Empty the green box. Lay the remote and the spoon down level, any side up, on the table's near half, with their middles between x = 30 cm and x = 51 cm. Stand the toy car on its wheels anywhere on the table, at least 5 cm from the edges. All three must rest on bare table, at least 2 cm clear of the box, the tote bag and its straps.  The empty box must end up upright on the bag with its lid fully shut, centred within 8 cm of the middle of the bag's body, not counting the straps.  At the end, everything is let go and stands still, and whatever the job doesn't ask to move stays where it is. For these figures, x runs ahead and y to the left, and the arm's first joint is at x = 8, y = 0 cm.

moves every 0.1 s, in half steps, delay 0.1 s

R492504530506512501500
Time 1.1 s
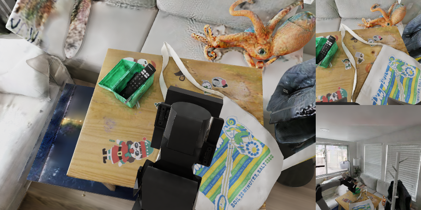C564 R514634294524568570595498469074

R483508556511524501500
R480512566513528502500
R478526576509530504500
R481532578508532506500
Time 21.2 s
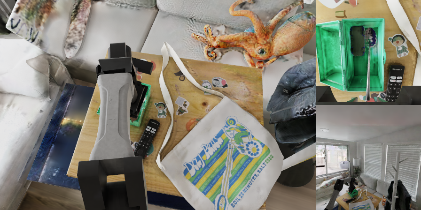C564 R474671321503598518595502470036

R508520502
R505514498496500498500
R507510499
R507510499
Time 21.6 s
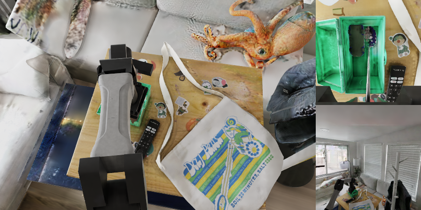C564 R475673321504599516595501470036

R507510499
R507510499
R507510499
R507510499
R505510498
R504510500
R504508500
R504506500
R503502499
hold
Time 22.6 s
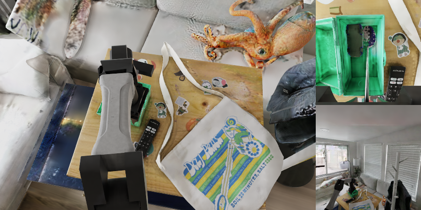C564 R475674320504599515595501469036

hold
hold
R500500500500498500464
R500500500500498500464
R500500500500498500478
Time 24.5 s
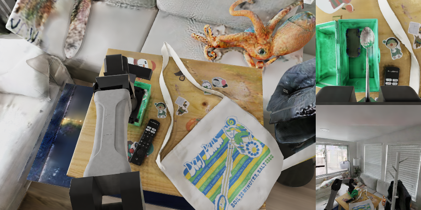C564 R476672319511594532596499471006

R442424482553490502494
R442440478545490504494
R442454469538490505494
R440460463535490506494
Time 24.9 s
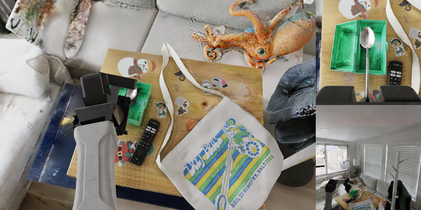C564 R468666311509586551598501479006

R436460454532490507494
R450458471530494508494
R449458472529494510494
R447462467530494511494
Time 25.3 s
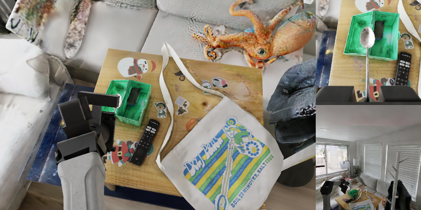C564 R462666303506582557599502487006

R438468449528490512494
R447466463523492512494
R448470470524492514494
R444478470524490514494
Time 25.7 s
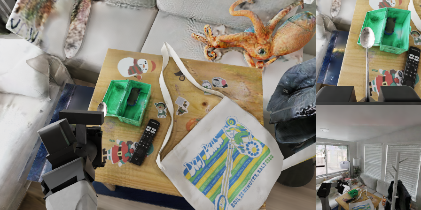C564 R454665294500578563600504496006

R442484460522488513494
R452510471513492511494
R470530494507498508494
R485526508505504507494
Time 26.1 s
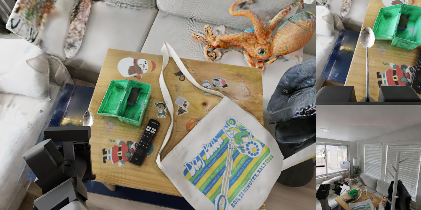C564 R448668287494575566600505504006

R489544508500506504494
R492552507497506505494
R493544505497506505494
R494540504496504504494
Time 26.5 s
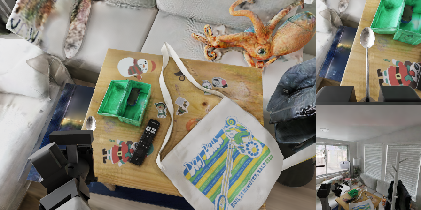C564 R448677287495578563600503504006

R490532506497504505494
R490530506499504506494
R492526503497504505494
R492522503497504505494
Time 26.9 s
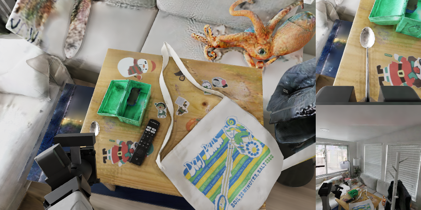C564 R449684286498580560600500504006

R490516506498504508494
R490514506498504508494
R490514506498504508494
R489516504496504507494
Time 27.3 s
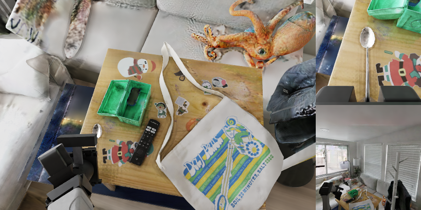C564 R449687286499582558600498503006

R487512503498504508494
R488502501499502506494
R486498502
R486498502
R487498503
R486498502
R486498502
R486498502
R488498501
R487498503
R486498502
R486498502500502504514
R486498502500502504511
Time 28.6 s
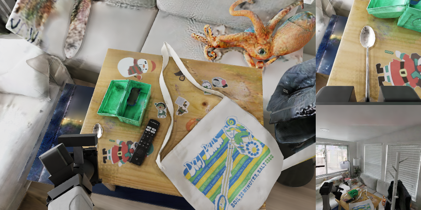C564 R449688286500582557600498503006

R495476493502502505510
R492454485504500509500
R487412489513498513500
R483376494520496519500
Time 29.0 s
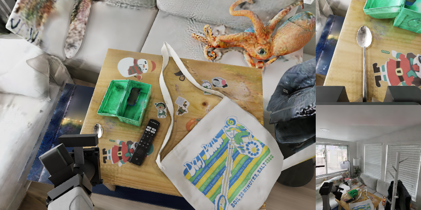C564 R451686286502581558600496502017

R479362507522494522500
R478360518522492524500
R495396538511496519500
R513432551499498511500
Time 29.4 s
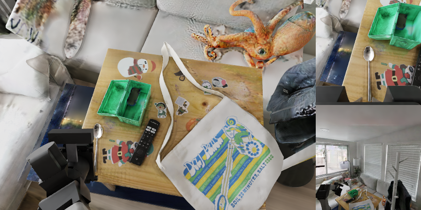C564 R449668289494573568600506503017

R530470562489504504500
R531498563482504500500
R524510550480500499500
R524510550480500499500
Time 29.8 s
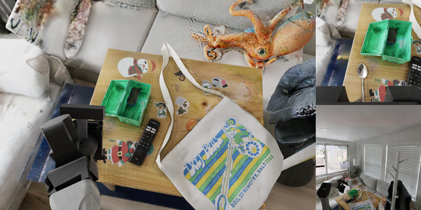C564 R456665302498575566600507495017

R525502557481502502500
R524498559486504502500
R528502561483504503500
R530506557481504502500
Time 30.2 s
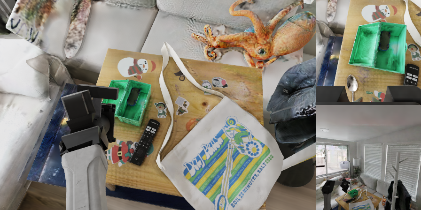C564 R461667312502580561599505490017

R525506553481504502500
R528506552479504501500
R530508551478506500500
R524506546479504501500
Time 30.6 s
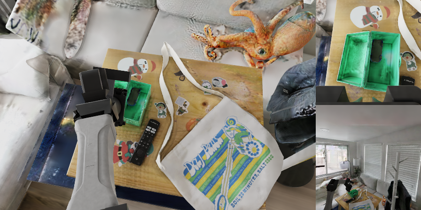C564 R468669325507585553599503484017

R526506546479504501500
R524506546481504502500
R521502548483504503500
R516500544489504504500
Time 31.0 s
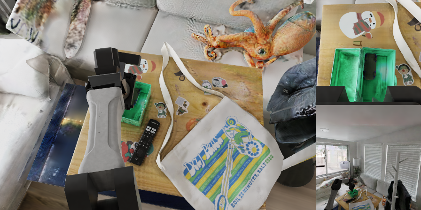C564 R473671335510587548598500480017

R511498532491502504500
R503496526494500504500
R500496522496500504500
R500496518
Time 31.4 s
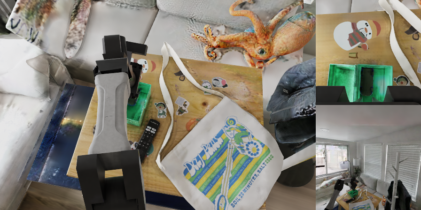C564 R476671343511588547597500477017

R500496513
R499496511497500505500
R497496510
R497496510
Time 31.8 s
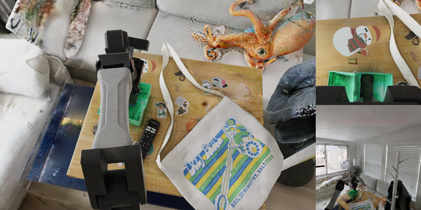C564 R477671346511588547597500476017

R496496509
R491496504498500504500
R488494496
R487494496
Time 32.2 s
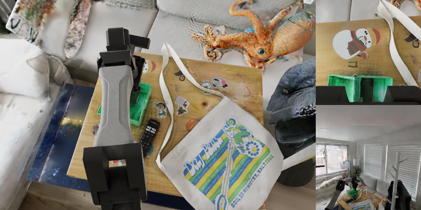C564 R477671348511588547597501476017

R486494497
R487494498
R487494498
R486496497
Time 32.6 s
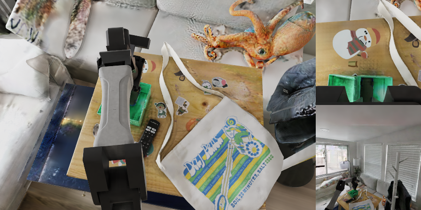C564 R477671348511588547597500476017

R486496497
R490496497
R492498498
R495502497
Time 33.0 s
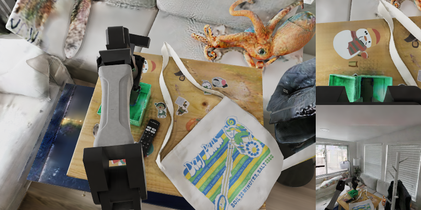C564 R477670348511588547597501476017

R494502499
R496502500
hold
hold
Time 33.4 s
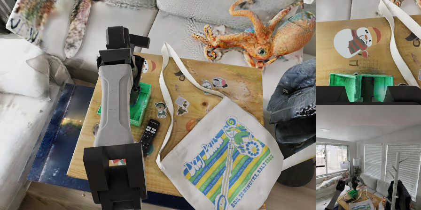C564 R477671347510588546597501476017

hold
hold
hold
R508516502497498501482
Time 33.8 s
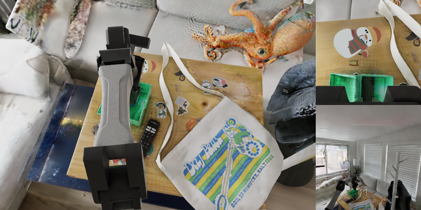C564 R477671347510588546597501475017

R516532504491498500482
R521544508489498499495
R522550509489498499500
R525536499492500498500
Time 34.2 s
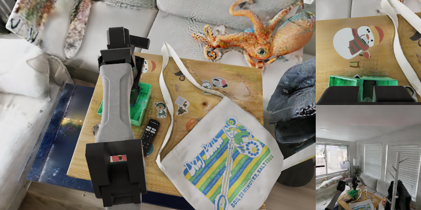C564 R476675349509590544597502476000

R526526497492500498500
R521520497495500497500
R519520498495498497500
R516524495493498496500
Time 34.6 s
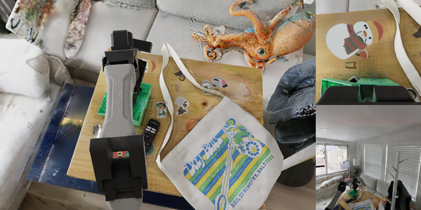C564 R477679349509591540597501475000

R516524495493498496500
R516524495495498497500
R516520495495498497500
R513514496
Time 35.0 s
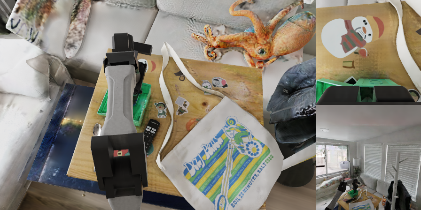C564 R477682349510592538597500475000

R511512496497498496500
R511512496
R511512496
R513512497
R513512497
R513512497
R513512497
R511512496
R510512498
R508510497
R508510497
R508510497
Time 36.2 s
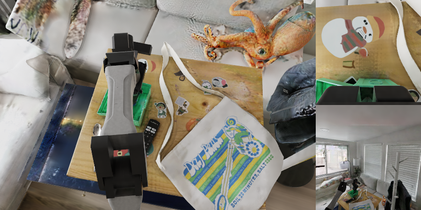C564 R477682349510592538597500476000

R506510496
R505510498
R506510496
R505510498
R519506498500502500500
R530502499
